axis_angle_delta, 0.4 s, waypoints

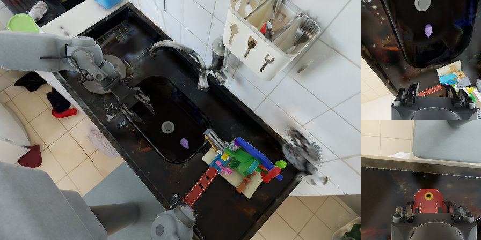R 298 -186 219, 23 2 -97, -11 99 0, 56. L 394 117 358, 13 -68 -73, 94 -14 30, 50. Camera 293 -157 1080, 23 25 -94, 73 -68 0

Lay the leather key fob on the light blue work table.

right position: 0.8 0.0 -0.6; rotation: -1.00 -0.06 -0.06 0.5; gripper: 1.5
left position: 0.0 0.0 0.0; rotation: -0.66 -0.74 0.12 0.1; gripper: 5.1
